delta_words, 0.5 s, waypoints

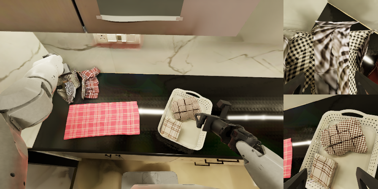R 281 615 231, -17 71 68, 95 30 -7, 71. L -535 756 582, -26 93 26, 86 10 50, 72. Base. Head 0 60. Camera 862, -1 87 50, 100 1 0

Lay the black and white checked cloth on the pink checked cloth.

R left 1 down 7 near 1 ccw 1 open 1 L left 17 down 19 near 5 ccw 1 close 1 B500500499
